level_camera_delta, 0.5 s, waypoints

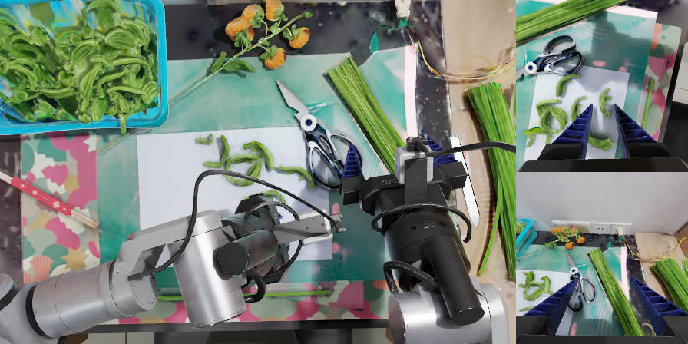R 185 921 90, -13 59 80, 99 1 14, 103. L 36 982 -39, 39 91 10, 24 0 -97, 42. Camera 1020, 0 100 5, 100 0 0

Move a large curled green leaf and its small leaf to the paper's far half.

L499529497499500500499
